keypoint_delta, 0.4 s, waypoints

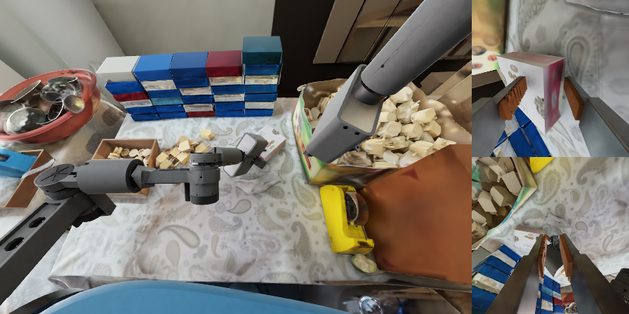R 148 303 191, -13 99 7, -54 -1 -84, 14. L 60 505 297, 49 75 45, -55 67 -50, 41. Base. Head 7 60. Camera 541, -5 87 50, 100 5 0

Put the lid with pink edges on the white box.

R500500500497500496502500504 L479476478498502499503495502 E500500
